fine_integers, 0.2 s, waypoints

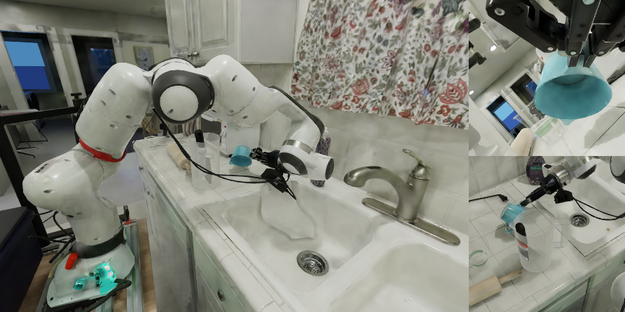R 580 121 306, -22 96 -18, 73 4 -68, 10. Camera 123 -612 658, 41 83 -38, 89 -45 0
57988,12087,30634,-15408,-8731,-4248,1020

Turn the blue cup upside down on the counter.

58786,11913,30233,-13396,-12158,-7755,0
